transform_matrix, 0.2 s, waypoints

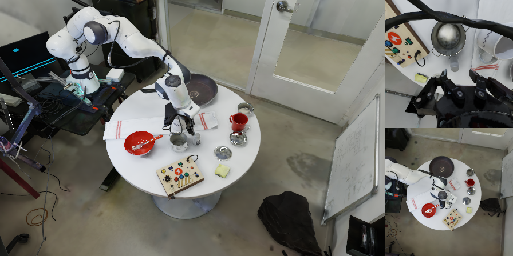R 784 -133 111, 23 11 -97, -37 93 1, 68. Camera 1063 -893 1061, -23 61 -76, 94 35 0
matrix: -0.899 -0.371 0.234 0.784 -0.355 0.929 0.107 -0.133 -0.257 0.013 -0.966 0.111; gripper: 0.068

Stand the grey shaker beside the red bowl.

matrix: -0.896 -0.375 0.238 0.795 -0.361 0.927 0.101 -0.132 -0.259 0.005 -0.966 0.077; gripper: 0.069
